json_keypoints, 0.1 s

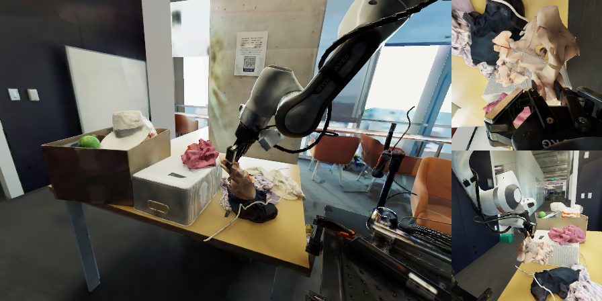R 667 -111 259, 40 -7 -91, 3 100 -6, 35. Camera 379 427 503, 48 -82 -31, -85 -52 5
{"arm": {"points": [619.3, -103.4, 368.7, 666.2, -139.1, 260.6, 668.0, -83.8, 257.3]}}

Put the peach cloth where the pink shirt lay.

{"arm": {"points": [649.0, -106.3, 374.0, 699.8, -127.8, 266.9, 700.4, -107.9, 265.1]}}
